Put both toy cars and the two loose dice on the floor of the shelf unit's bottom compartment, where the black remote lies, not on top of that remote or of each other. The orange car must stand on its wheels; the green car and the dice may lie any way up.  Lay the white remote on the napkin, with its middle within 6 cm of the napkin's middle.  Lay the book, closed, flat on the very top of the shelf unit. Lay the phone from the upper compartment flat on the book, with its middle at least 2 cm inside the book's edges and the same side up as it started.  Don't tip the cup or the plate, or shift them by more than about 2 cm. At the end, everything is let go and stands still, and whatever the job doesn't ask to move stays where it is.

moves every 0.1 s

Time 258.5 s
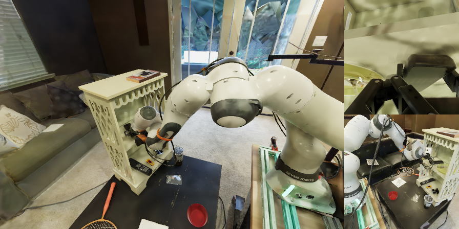C532 R430642426453572552426500433055e542542345

R503482500
R505486500
R506489500
R506491500
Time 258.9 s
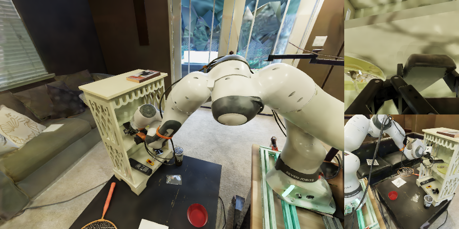C532 R429639426453571551426499433055e543540345

R505494500
R504497499
R502499498
R500501498
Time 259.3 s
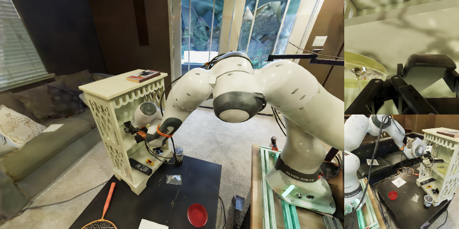C532 R431638426454572551425499433055e544538345

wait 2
R499500502
R499500502
R499500502
R499500502
R499500502
R499500502
R499500502
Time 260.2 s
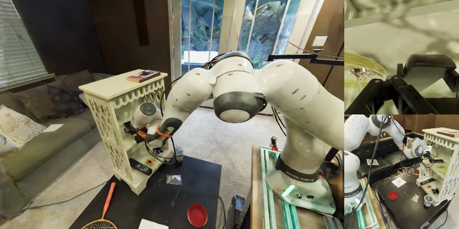C532 R431638426454572551426500433055e544538344

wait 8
R498500500
R498499500
R508494490500499500490
R519489481500497500490
R520490481
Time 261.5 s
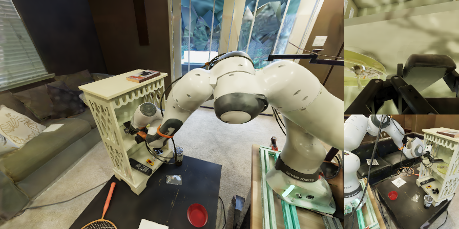C532 R431637425453572552427501432055e544537343

R530487474499497501490
R537484470498497501490
R539483470498496501490
R544481466494498500490
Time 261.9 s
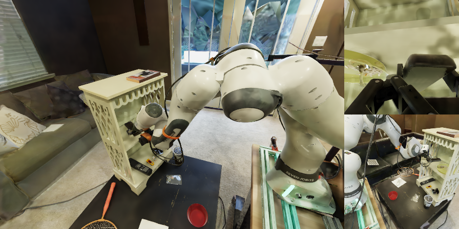C532 R437634419451571551429502430055e547531337

R546480464491499500490
R545480466490500500490
R546478464488500500490
R548477463486500499490
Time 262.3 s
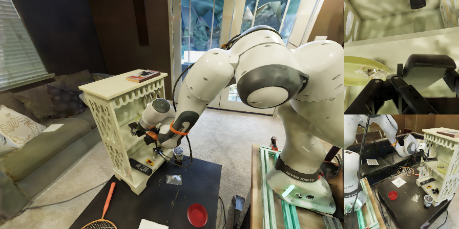C532 R445630412452574548428498431055e553522335

R547477463485500499490
R548476461483499498490
R549476458481497496490
R549475456480496496490
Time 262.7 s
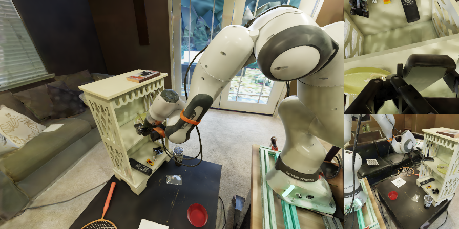C532 R457625404454580538426489434055e564509340

R539477465485495497490
R539473467487494498490
R541472466487493498490
R544471462487492497490
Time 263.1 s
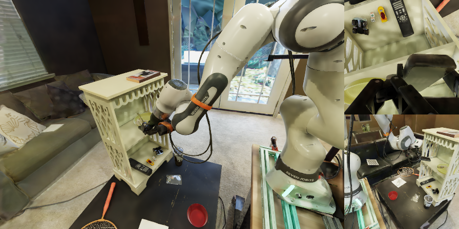C532 R466620398455585527426482435055e577499347

R538474468489492498490
R544461468489491501490
R550452467489490503490
R554439472491489505490
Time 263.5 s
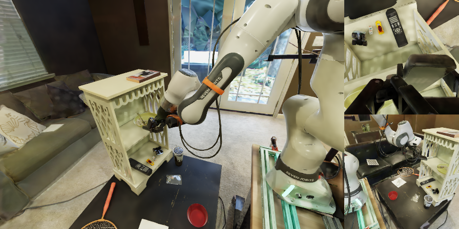C532 R475611393454588516429475434055e592493352

R545448478494491505490
R545442483496491507490
R541438492500491509490
R539431501503491510490
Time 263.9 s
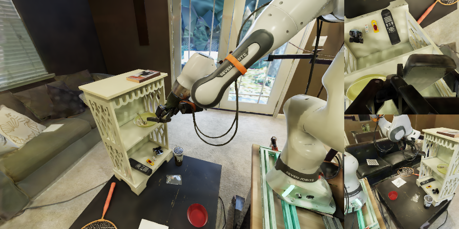C532 R484598392449585511434469432055e610488353

R536424509508491510490
R534421515512491509490
R533421517515492507490
R531423518518493505490
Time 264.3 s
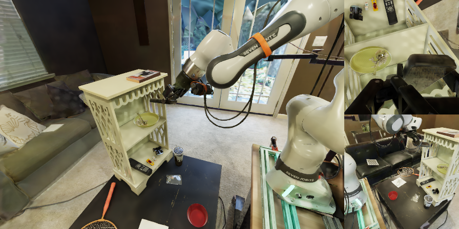C532 R492574400440578517440470426055e631488350

R530424519520493502490
R528425520521494500490
R520426526521496497490
R513426531521497496490
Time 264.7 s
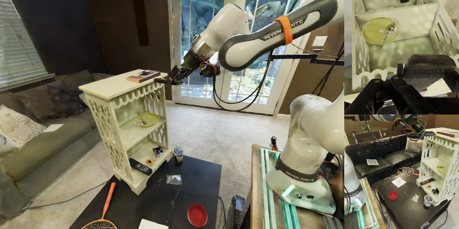C532 R498555407438574527443481420055e642491344

R498440533517498495490
R486455533514498494490
R476467533511498494490
R476480524508497495490
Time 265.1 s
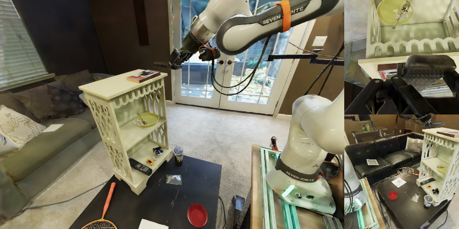C532 R498540418440571537441493420055e641490342

R468489524506497495490
R463494524505497495490
R458496527504497496490
R464496522503497497490
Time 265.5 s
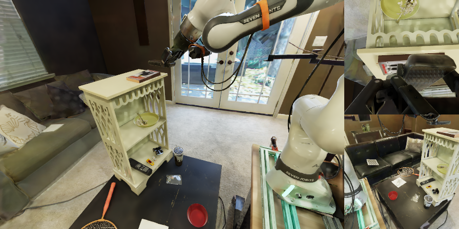C532 R489539426443572540440497420055e629488346

R462497523503497497490
R459497523502497498490
R455497524502496499490
R461496518501496500490
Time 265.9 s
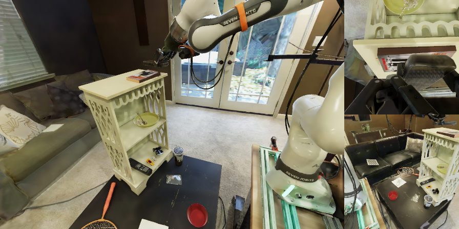C532 R480540434445573541440499420055e618488351

R459498519501496500490
R456498519501496500490
R453499521501495501490
R460498515502495501490
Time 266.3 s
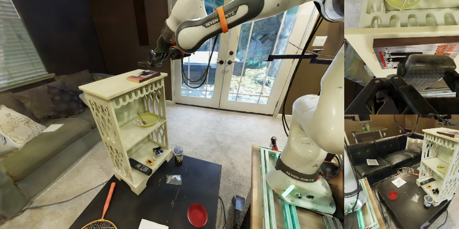C532 R471542440445573541439499420055e607489355

R464504512502496501490
R470508508502496501490
R473509506501496501490
R476508504501496502490
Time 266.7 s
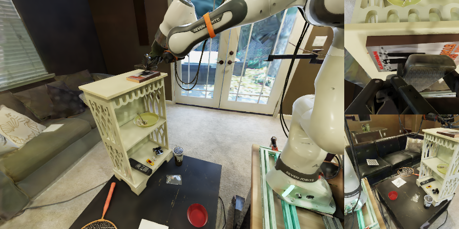C532 R465547444447574541439500420055e599491358

R480502502502495502490
R484501500502495503490
R487500498502496503490
R490500497502496503490
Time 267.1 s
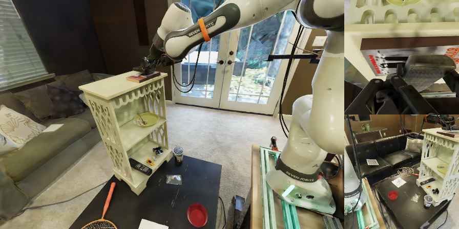C532 R463549445446574541440500420055e596492359

R491501497502496503490
R492502496502496503490
R492504496501496503490
R493503495501496502490
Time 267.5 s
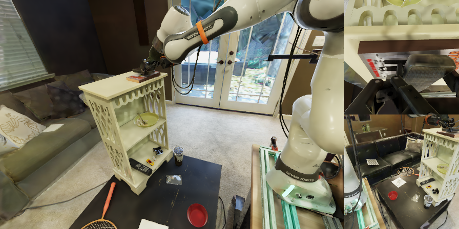C532 R462552446446574541440500420055e595492359

R494500495501496502515
R495498494502496502515
R496497494501496502515
R496498494501496502510
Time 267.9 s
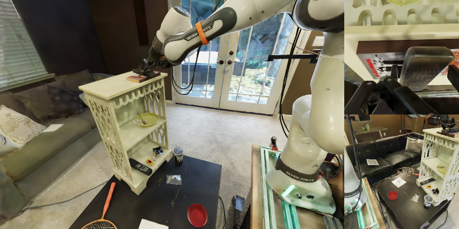C532 R461552446446573541440500420069e595492360

R496499494501496502500
R497500494501497501500
R498502494
R499502494
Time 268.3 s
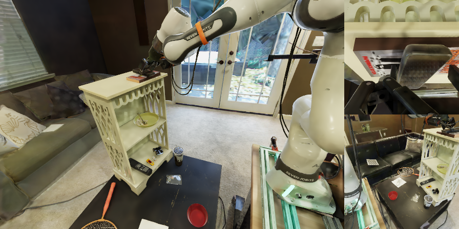C532 R460551445444572540442500419070e595492359

R500501496
R501500498
R502499499
R502499500
R502499500
R502499500
R502499500
hold
